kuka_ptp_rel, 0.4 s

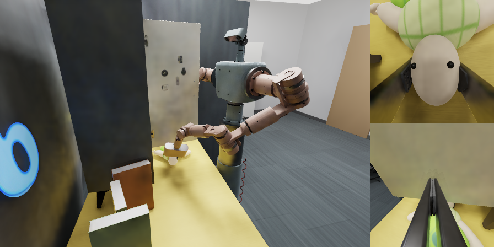R joints -77 45 70 -73 124 96 -105, 316 -268 231, -17 96 -21, 98 18 -1, 0. L joints 36 109 7 -46 -75 39 42, 376 -152 43, 2 -56 -83, -96 23 -17, 51. Camera 675 925 722, -33 -88 -34, -94 35 0

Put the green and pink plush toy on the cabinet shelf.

L: PTP_REL {A1 -1.74, A2 -11.84, A3 -2.29, A4 -16.04, A5 1.18, A6 3.75, A7 0.11}
L: GRIP(10.9)
